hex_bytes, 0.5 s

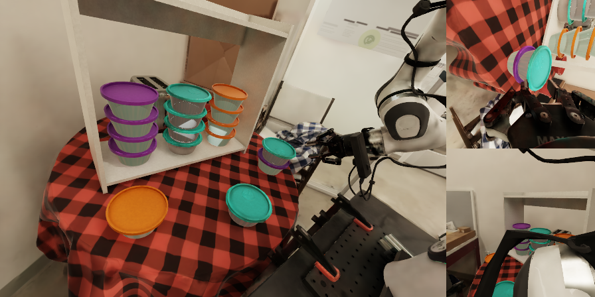R 420 326 584, -63 64 44, -53 -76 37, 44. Camera 494, 13 56 82, 97 -24 0

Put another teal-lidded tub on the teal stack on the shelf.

80776AA36800800800805
